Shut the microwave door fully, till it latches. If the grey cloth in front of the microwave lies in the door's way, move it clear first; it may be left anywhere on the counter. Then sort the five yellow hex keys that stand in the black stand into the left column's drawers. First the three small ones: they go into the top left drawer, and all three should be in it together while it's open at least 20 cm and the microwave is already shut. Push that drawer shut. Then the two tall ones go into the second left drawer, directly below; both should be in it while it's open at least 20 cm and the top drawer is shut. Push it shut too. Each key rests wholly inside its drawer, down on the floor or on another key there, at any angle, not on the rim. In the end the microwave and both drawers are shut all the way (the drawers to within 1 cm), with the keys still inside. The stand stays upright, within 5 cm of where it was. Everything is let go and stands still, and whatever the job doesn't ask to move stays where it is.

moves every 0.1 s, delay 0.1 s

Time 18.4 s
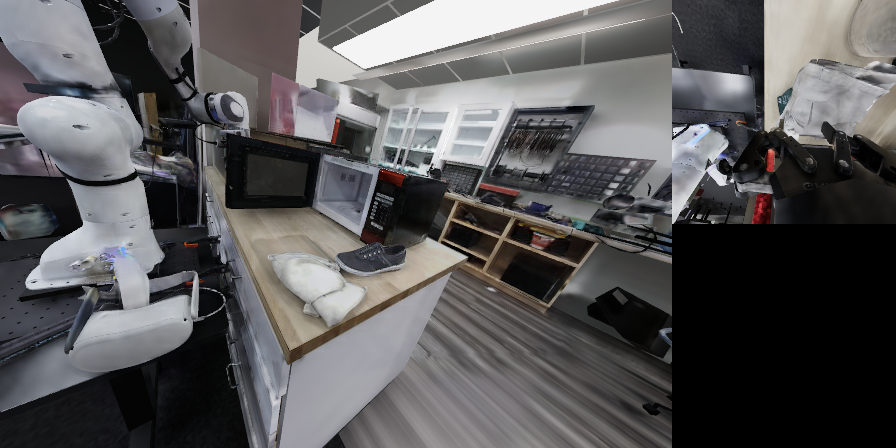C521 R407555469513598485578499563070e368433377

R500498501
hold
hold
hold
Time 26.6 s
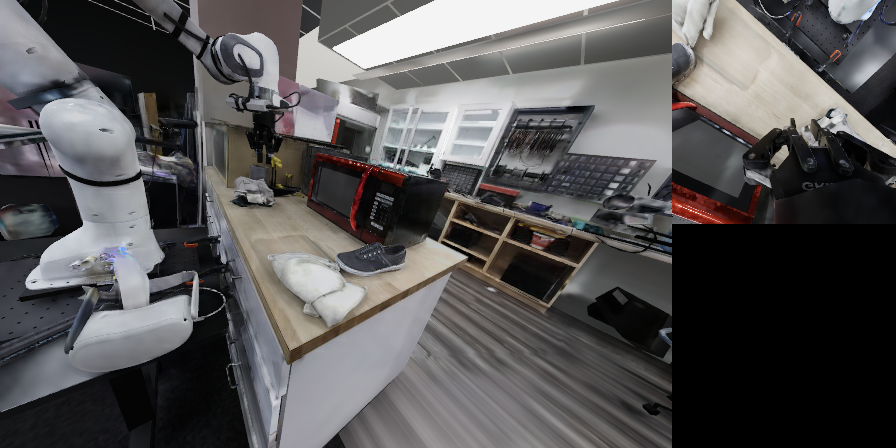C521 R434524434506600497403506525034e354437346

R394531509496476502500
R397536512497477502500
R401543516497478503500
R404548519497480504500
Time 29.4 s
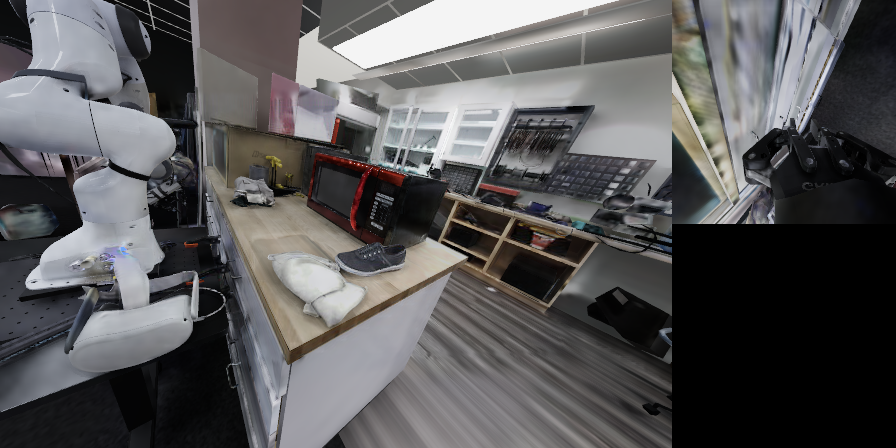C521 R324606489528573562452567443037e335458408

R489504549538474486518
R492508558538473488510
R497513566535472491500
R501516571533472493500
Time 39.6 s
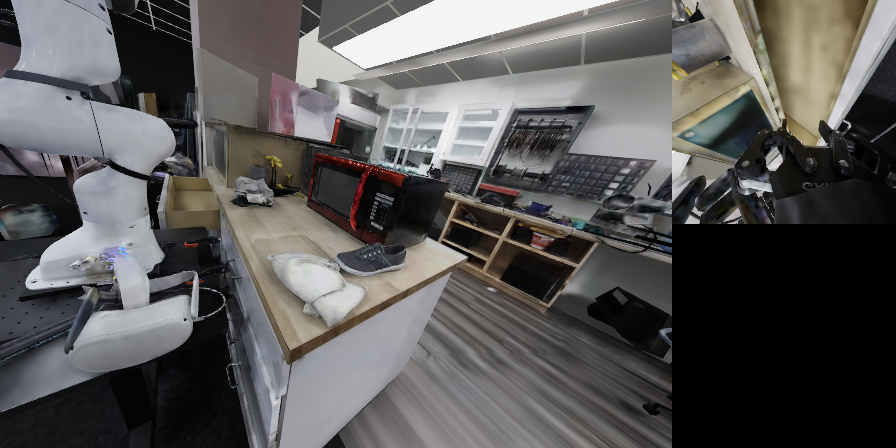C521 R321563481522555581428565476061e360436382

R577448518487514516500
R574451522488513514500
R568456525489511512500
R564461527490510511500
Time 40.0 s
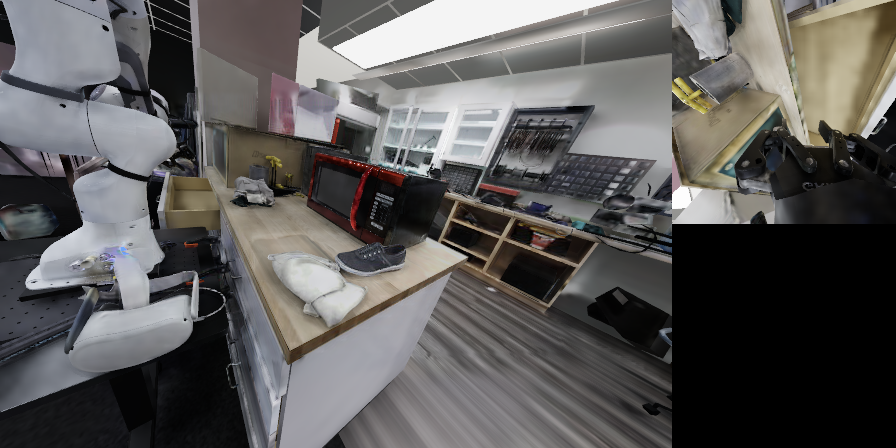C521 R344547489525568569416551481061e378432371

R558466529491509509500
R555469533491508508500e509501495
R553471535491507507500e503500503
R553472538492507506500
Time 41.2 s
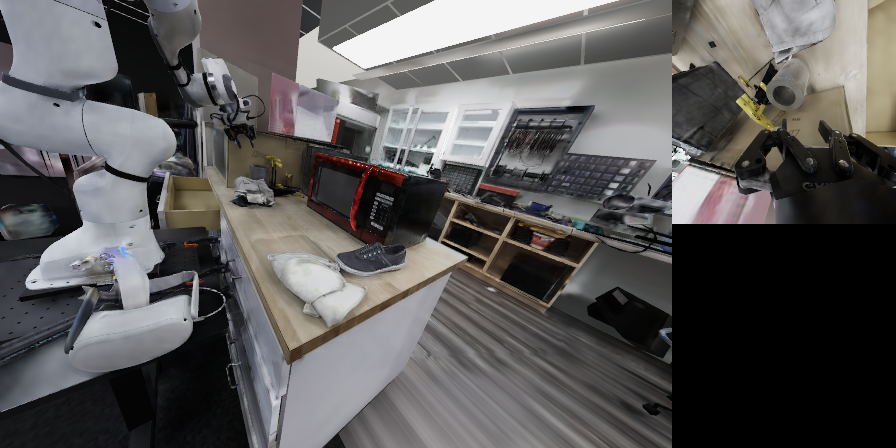C521 R396517519518587545403525492061e383433376

R558493553488506502506
R561496556488506503506
R563503557487505503500
R565509557487504503500
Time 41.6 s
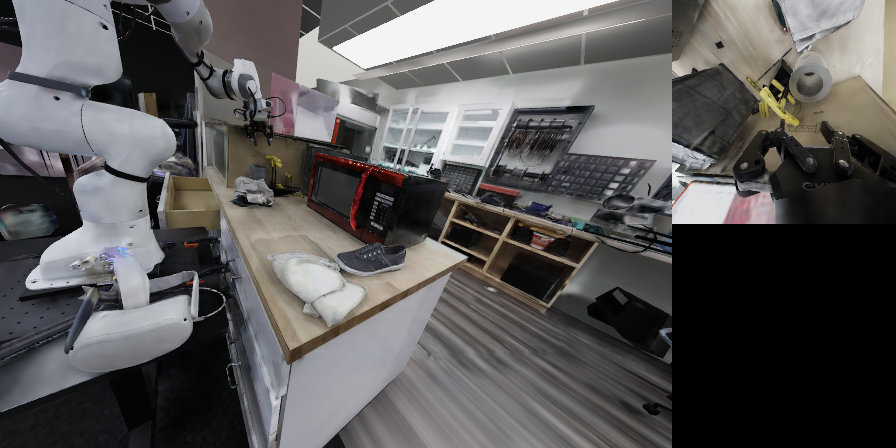C521 R413513530512592537401515495067e378437392

R561520555487503504500e502553595
R556528554487501505500e517561593
R549540550488500506500
R546547547489499508500
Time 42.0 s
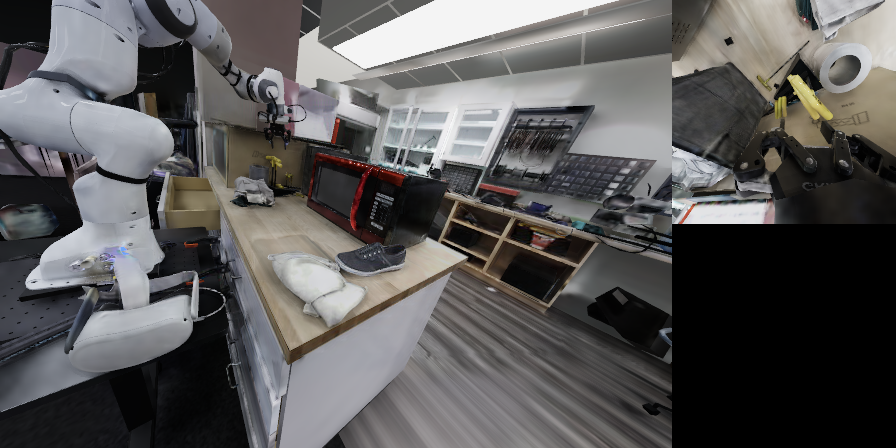C521 R431516542506596528400508495067e380448412

R535547539491498507500
R526544533492498505500
R513532524494498502500
R503520518495499501500
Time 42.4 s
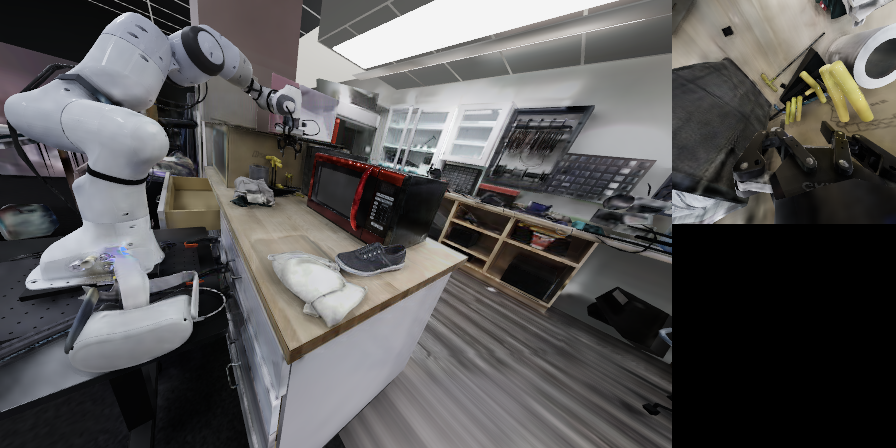C521 R441527550498597523400500493067e388461426

R497512512496499500500
R495507508497500500500
R496508505497500500500
R497509503497501500500
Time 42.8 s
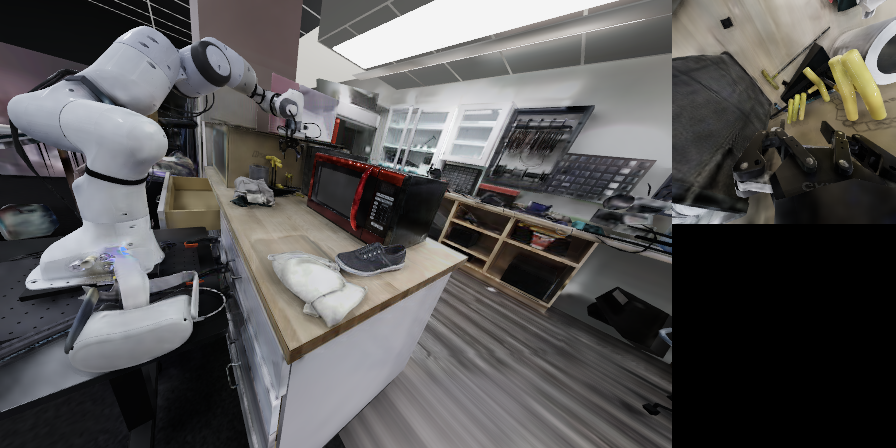C521 R441527552498597522400499492067e390466429

R499510503497501499500
R500507503
R501503503
R501499501
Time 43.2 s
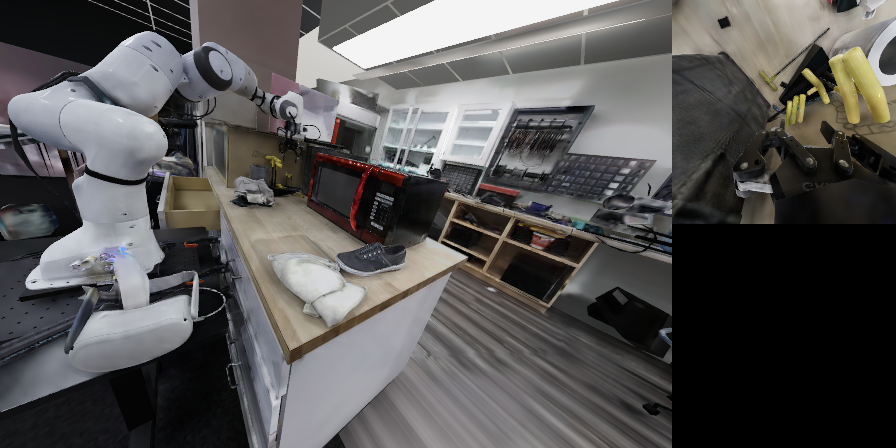C521 R440531553498598520400499491067e390468431

R502496499
R502496498
R501498498
R500499498
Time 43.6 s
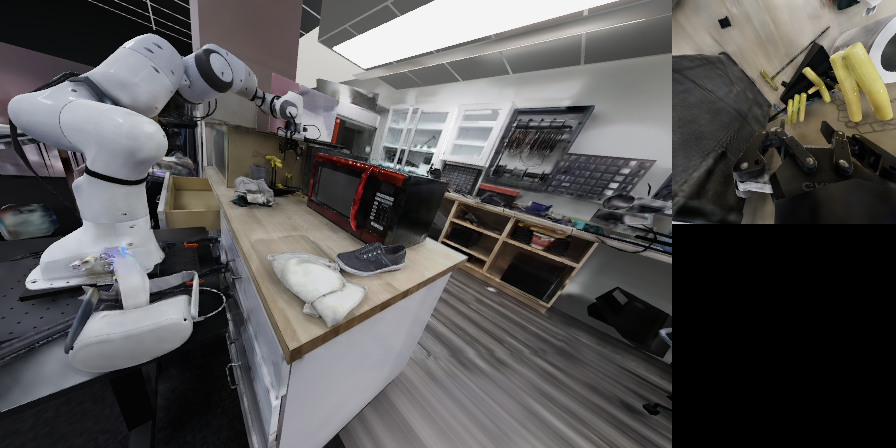C521 R441530553498598520400500493067e390468431

R499500498
R499500498
R499500498
R499500498
R499500498
R499500498
R499500498
R499500498
R499500498
R499500498
R500500498
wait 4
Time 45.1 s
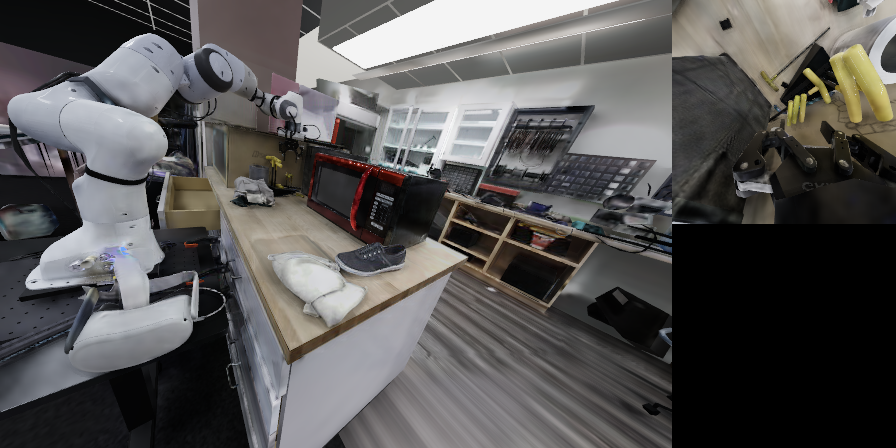C521 R441530553499598519400500493067e390468431

hold
hold
hold
hold
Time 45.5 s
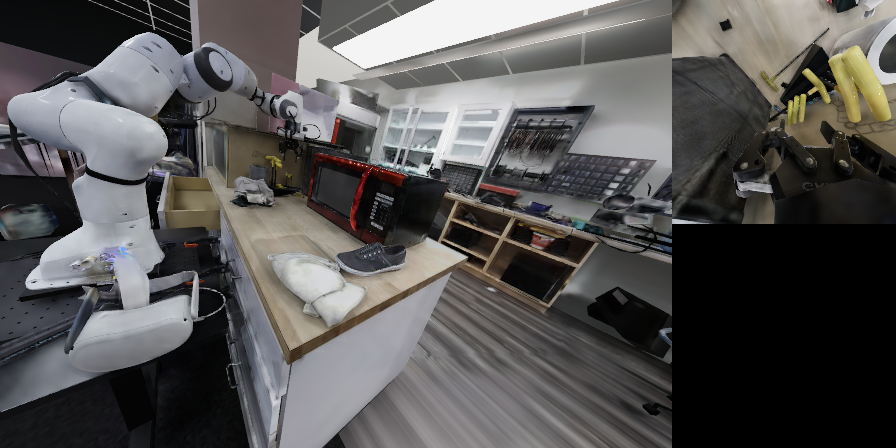C521 R441530553499598519400500493067e390468431

hold
R500512503
R501522504
R501536507
R502545511
R502547514501499500500
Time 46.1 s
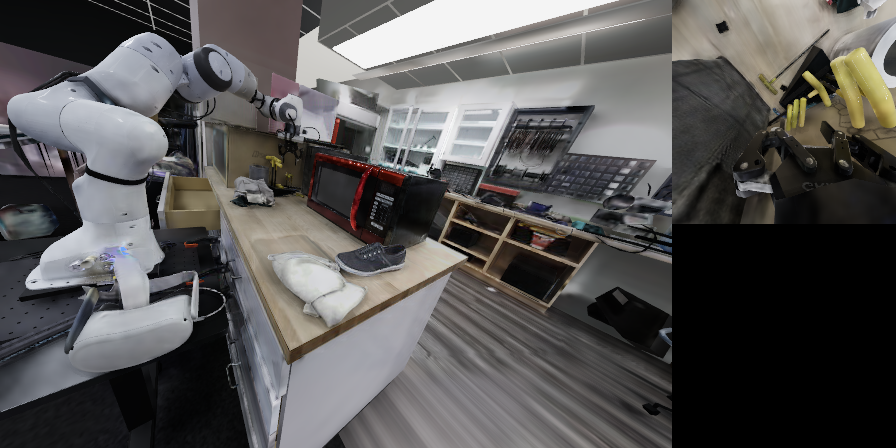C521 R440536552498598518400500494067e389469432

R502546516
R502541517
R502537517503499501500
R502532517504499501500
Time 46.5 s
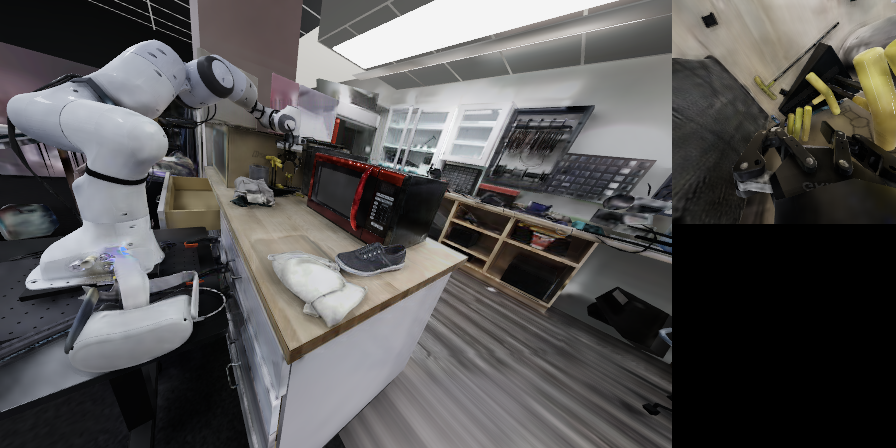C521 R440548553500599516400501494067e389473434

R502529516504499502500
R503521514504499502500
R503513513504498502500
R503507512504498502500
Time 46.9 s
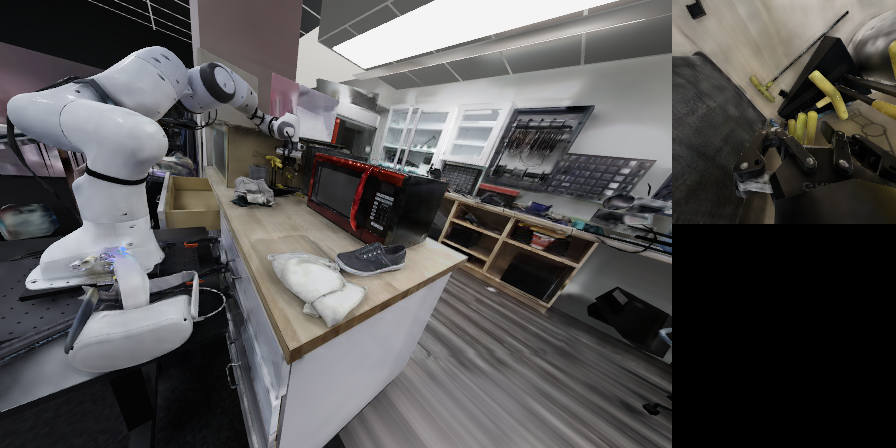C521 R440555554500599516400501494067e389475436

R503504511504498502500
R503504511504498502460
R503504511504498502460
R503504510503499502460
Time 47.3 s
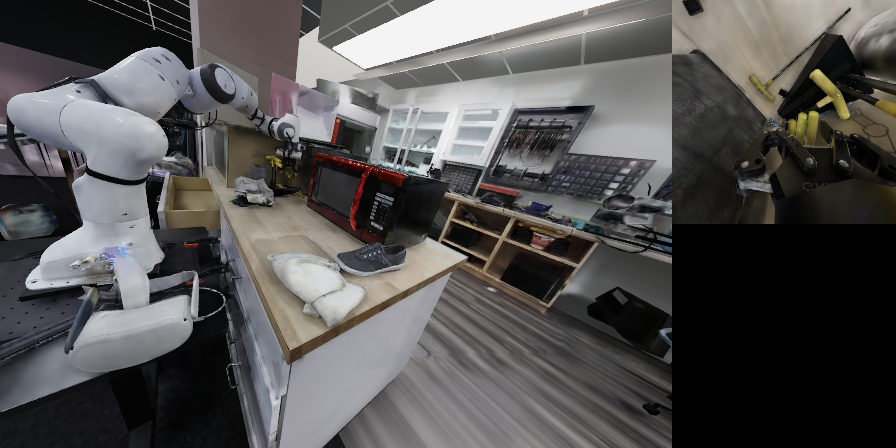C521 R440555555499598518400500493055e390476436

R503504508502499501460
R502502506501499500460
R500501504500499500461
R500502503500500500462
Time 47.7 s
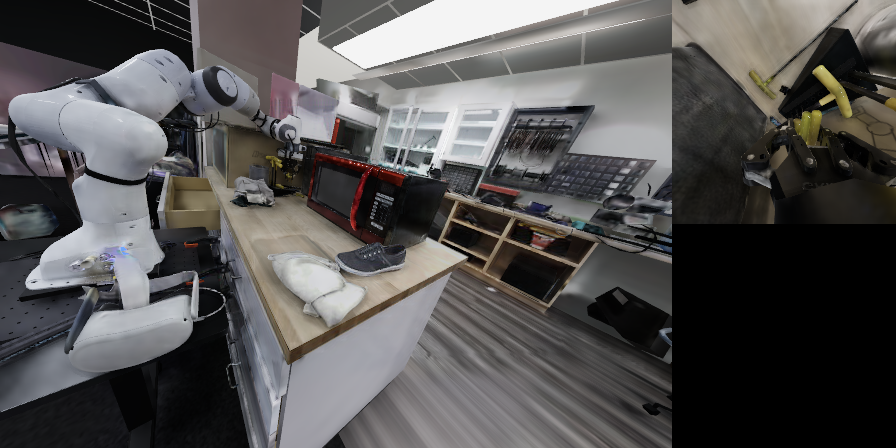C521 R441555557498598519400499492038e391477436

R499502502500500500462
R499502501
R499502500
R499502500
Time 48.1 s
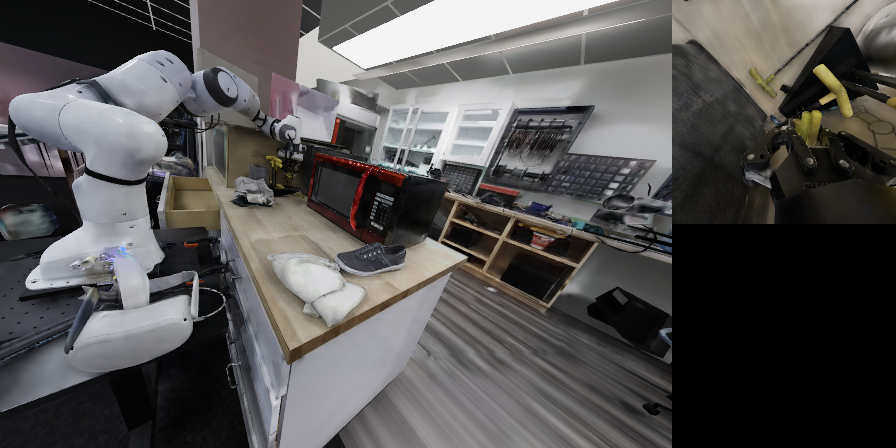C521 R441555557498598520400499492038e391477436

R499502500
R499491500
R499480500
R499468500
R499457499
R499448498
R498442495
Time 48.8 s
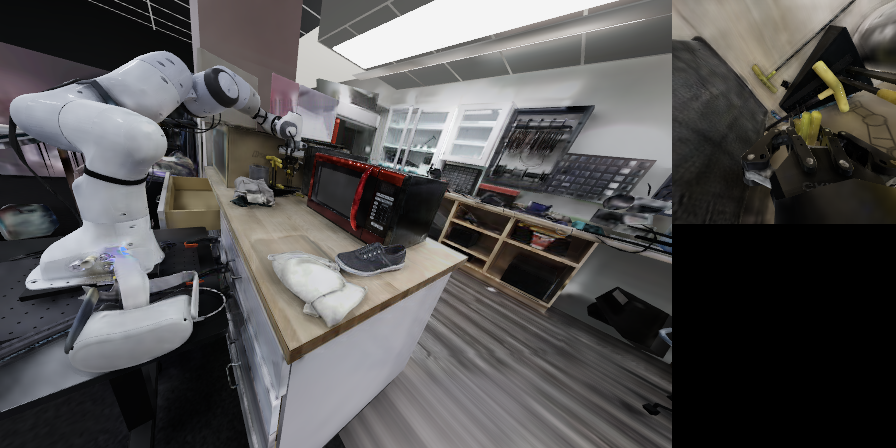C521 R441548559497598521400499491038e392477436

R498445493
R498450491497503500490
R500466489497503499490
R502479489497503499490
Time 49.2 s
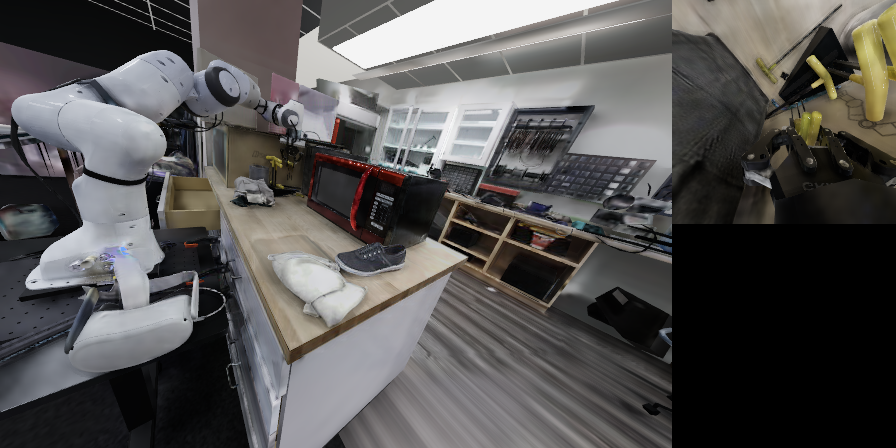C521 R440535560496597522401498489037e394477435

R502489489496503498490
R501492488496503499490
R502493489496503499490
R502493489496504498490
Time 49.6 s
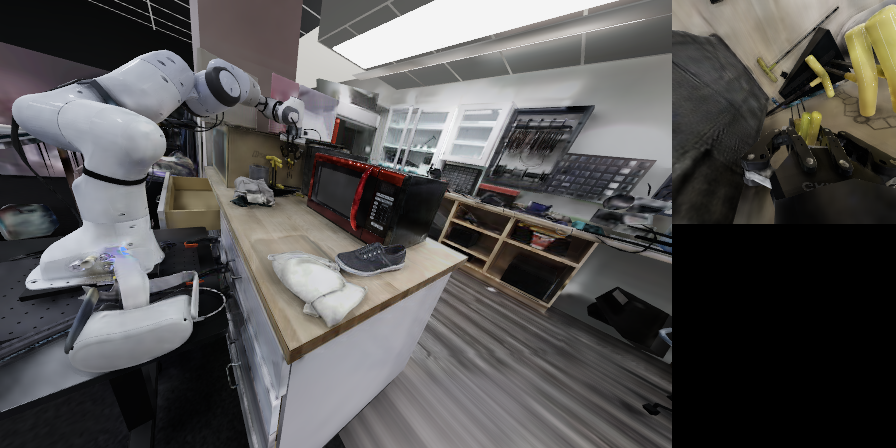C521 R440534560496597522401498490037e394477435

R502493490497503498490
R501494493498502499490
R499495495
R498498496
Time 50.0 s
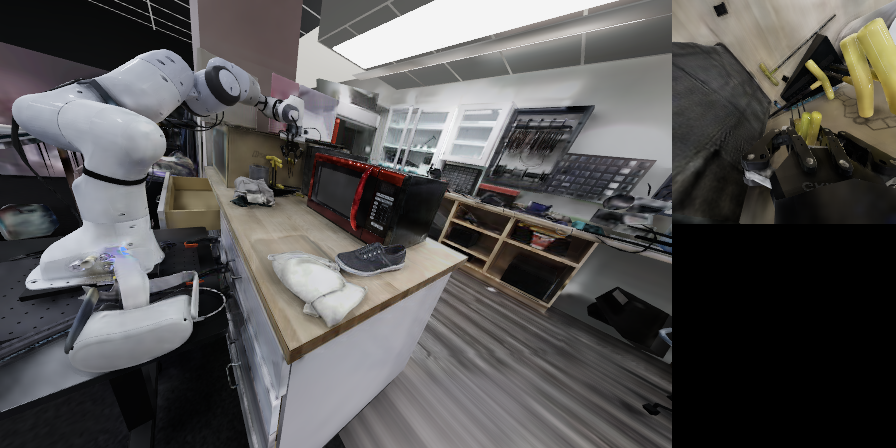C521 R441532558498598520400499492037e394476435

R498500498
R498502499
R498502499
R499502499
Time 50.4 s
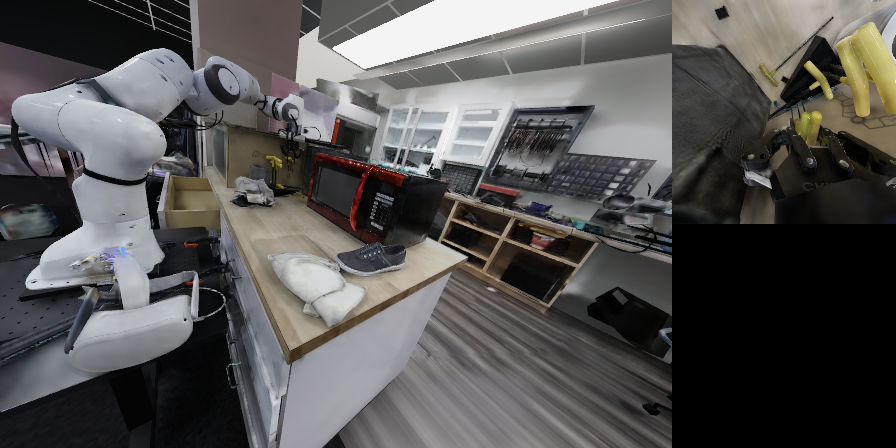C521 R441532558498598519400499492037e394476435

hold
hold
hold
hold
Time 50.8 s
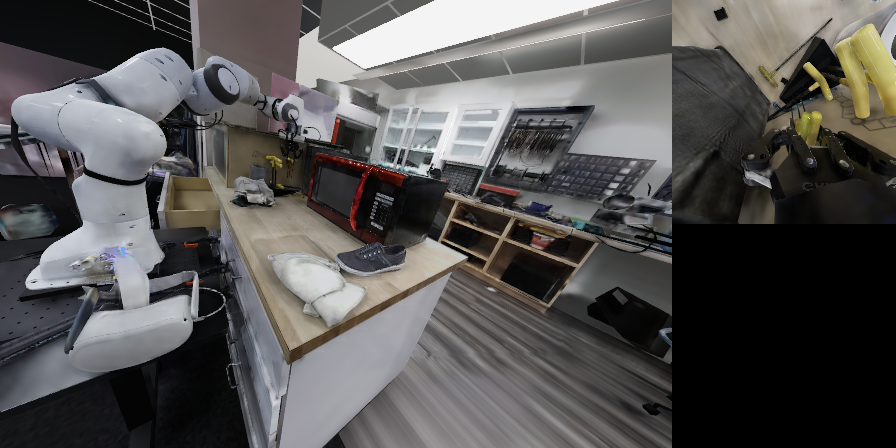C521 R441532557498598519400499493037e394475435

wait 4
R506490493
R511480485500499499490
R514468467499496496490
R515459452498493493490
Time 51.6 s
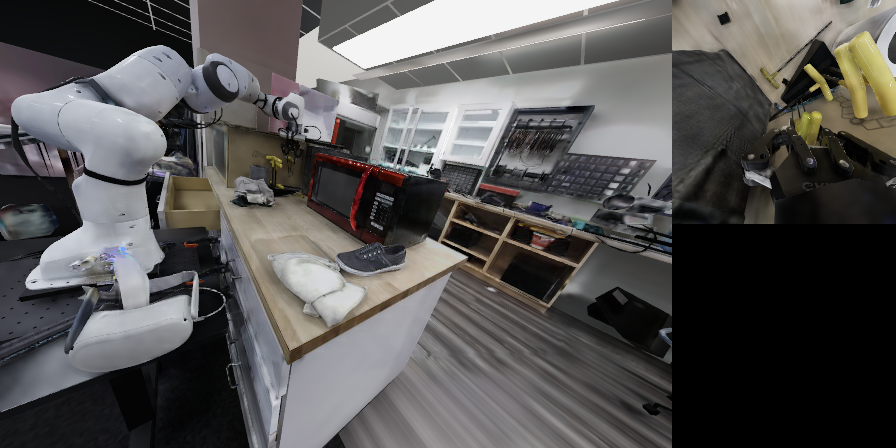C521 R443528554499598519400501493037e392471432

R508460439497489489490
R500463431496486487490
R490471426495483486490
R482477423495480485490
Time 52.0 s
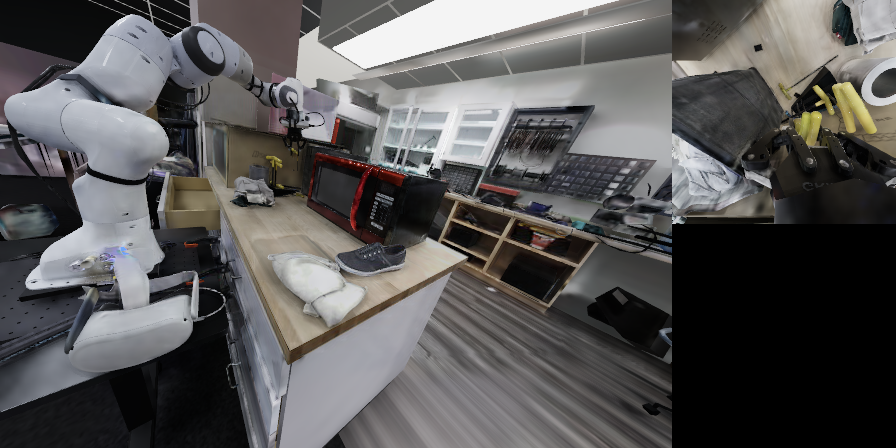C521 R449515538513598515403515483037e386456420

R471484427496477484490
R462489431497475484490
R450494438499472484490
R442497444500471484490
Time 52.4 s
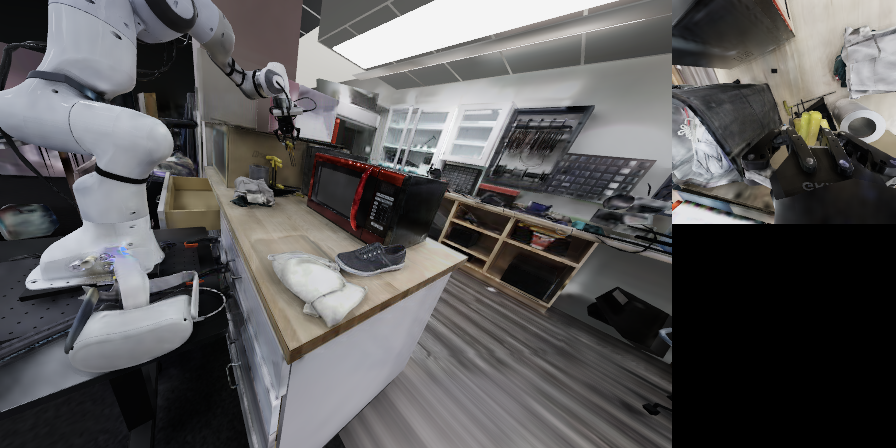C521 R442510519530595513414533461037e380440399

R432500449502469484490
R425501453504468484490
R418502457505466483490
R414502459505465482490e514496417
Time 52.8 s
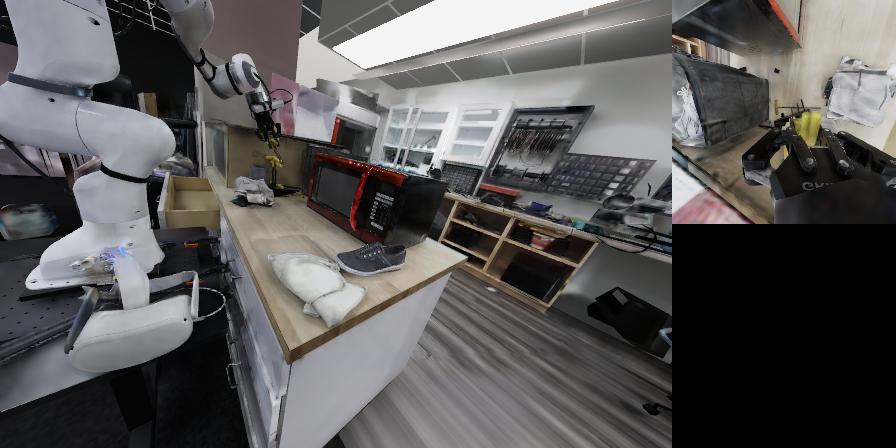C521 R422512506543588523439546436037e383433375

R414505461505464482490e509501426
R417507464505464481490
R423512467504464481490
R427517469503464482490
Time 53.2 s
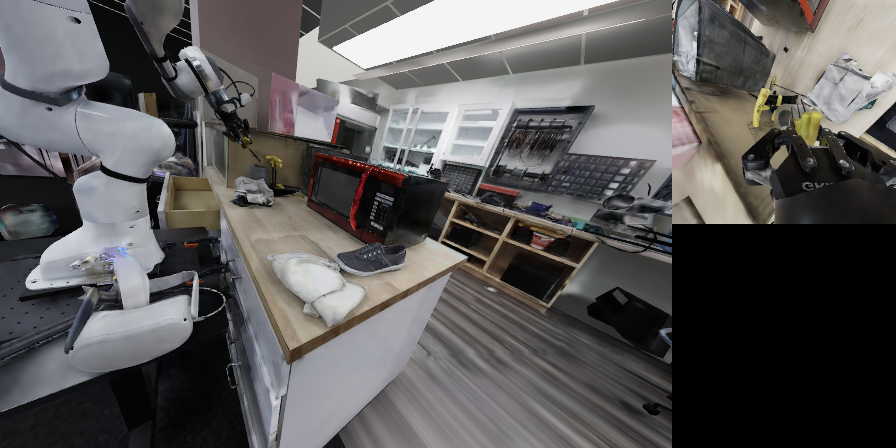C521 R393517496546578542479556420037e386433357

R430523473501463483490
R431528477500463484490
R433535482499463485490
R434540486497463486490
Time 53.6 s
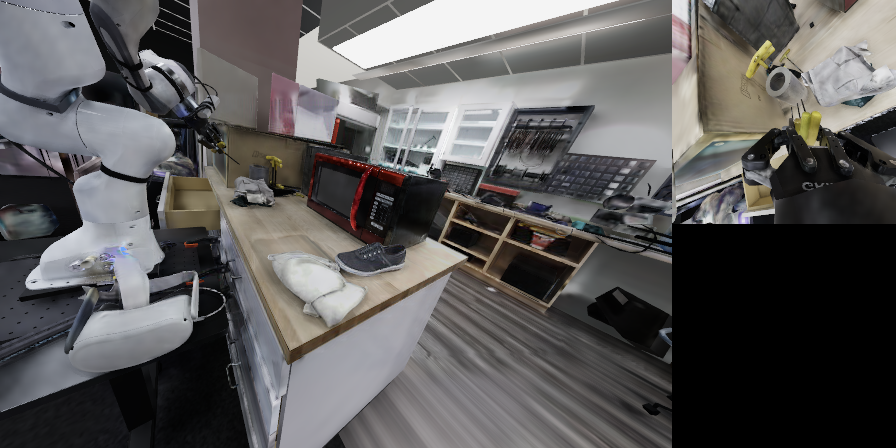C521 R370528486538571559521556420037e386434351

R438547491496463487490
R439553496494463487490e474493539
R443560503493464487490e466493557
R446566508492466486490
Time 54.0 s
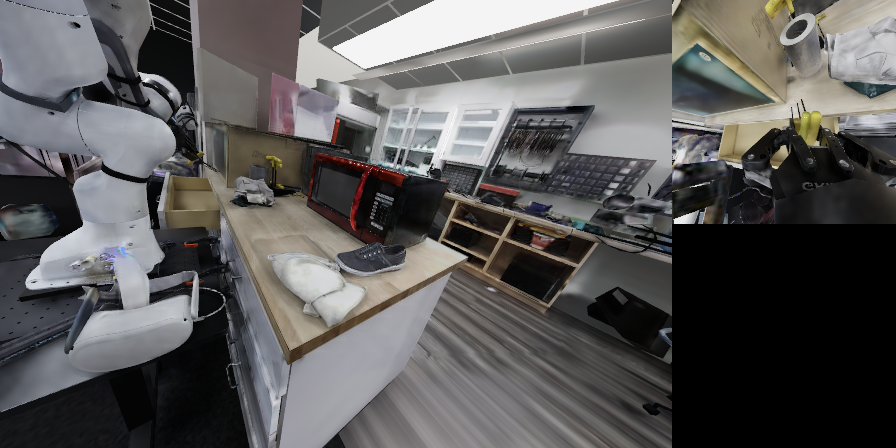C521 R350544479522570568560546434037e383433356

R454573517490468485490
R459578525490468483490
R470583538490471482490
R479588546490473481490
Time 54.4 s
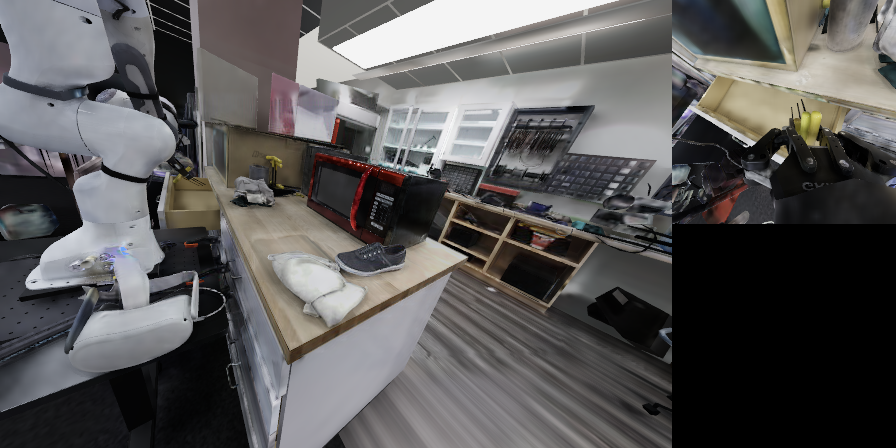C521 R340564477511573568587526457037e373433375

R487584550491479483490
R492578550493483486490
R497569549495486489490
R501561547497488491490
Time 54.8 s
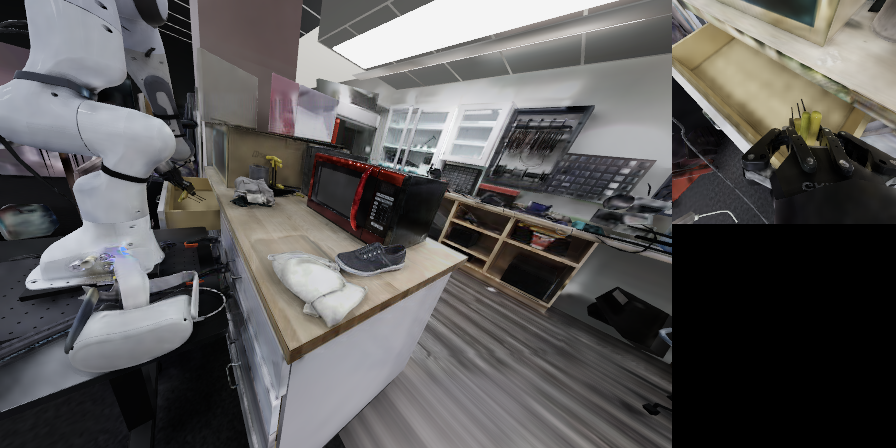C521 R338587484510577563597507476037e363441398

R505550545499492493490
R506542542500494495490
R503527535501497498529
R501516529502500500529
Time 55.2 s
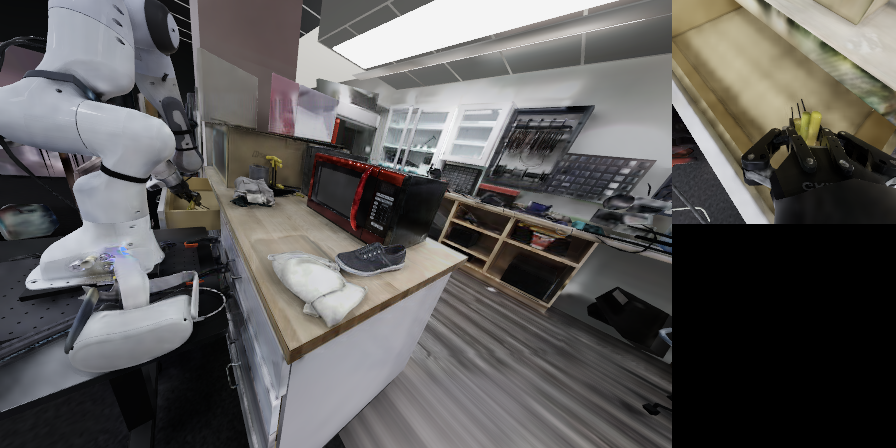C521 R340600490510578562599498486037e358448410

R499507525503501501529
R498502522503502502521e506508512
R499501520503502502513e506507510
R499501519502502502500
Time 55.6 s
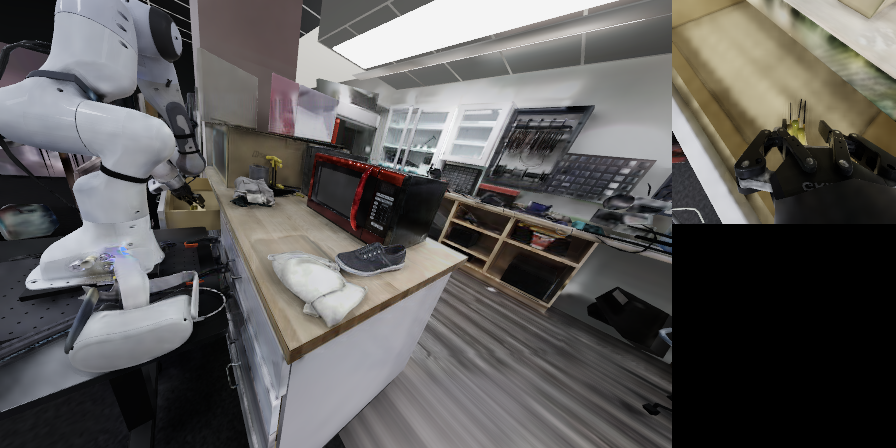C521 R339601492510578562599498486065e358451414

R501502517
R501503511
R499504505
R498503501
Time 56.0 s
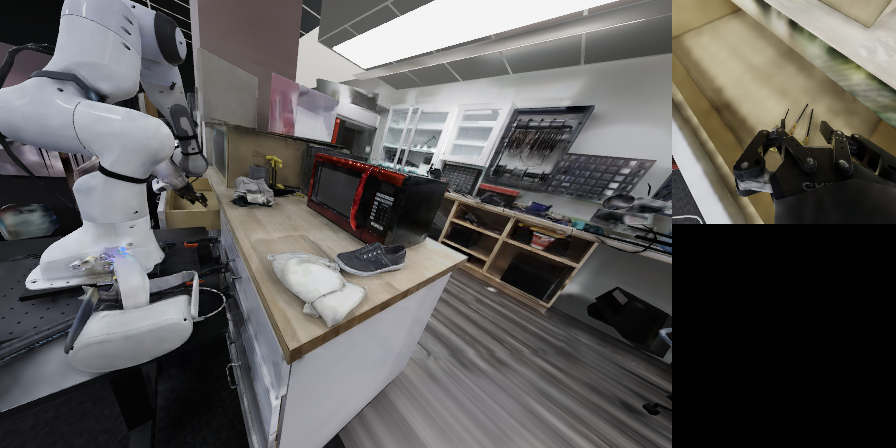C521 R340601497510577563599500485065e359452415

R498501499
R499499498
R500498499
R501497499
